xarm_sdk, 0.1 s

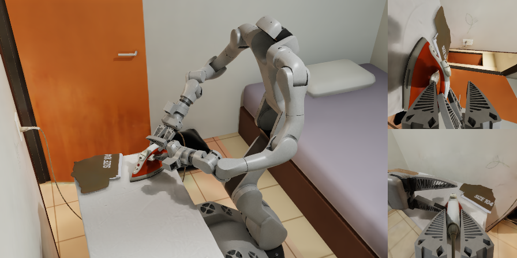R 536 -4 101, 72 44 -54, 53 -85 0, 43. L 561 28 124, 50 -83 -23, 21 -14 97, 95. Camera 892 1483 1237, -28 -78 -56, -94 34 0
right.set_servo_cartesian([535.5, -3.9, 101.4, 179.7, -57.2, 32.0])
right.set_gripper_position(304)
left.set_servo_cartesian([561.1, 28.2, 123.6, 103.4, 6.1, 32.5])
left.set_gripper_position(670)

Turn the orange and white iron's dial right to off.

right.set_servo_cartesian([535.3, -3.6, 101.4, 179.8, -57.1, 32.0])
right.set_gripper_position(0)
left.set_servo_cartesian([573.7, 35.6, 119.7, 104.2, 5.9, 33.0])
left.set_gripper_position(679)
